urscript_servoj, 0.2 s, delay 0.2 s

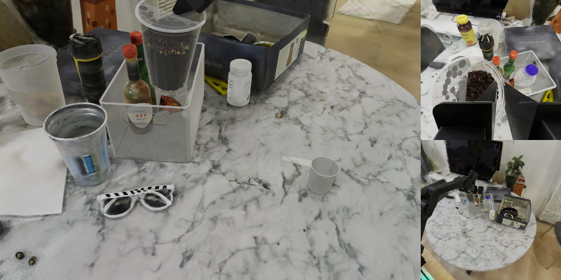R joints 2 128 118 -39 -22 -17, 580 88 264, 60 40 -69, 50 -87 -7, 4. Camera 160 383 437, 58 -49 -65, -64 -77 1
servoj([0.0410, 2.2263, 2.0544, -0.6736, -0.3837, -0.3036])
rq_move(243)

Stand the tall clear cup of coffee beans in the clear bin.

servoj([0.0386, 2.3093, 2.1414, -0.6744, -0.3876, -0.2883])
rq_move(255)
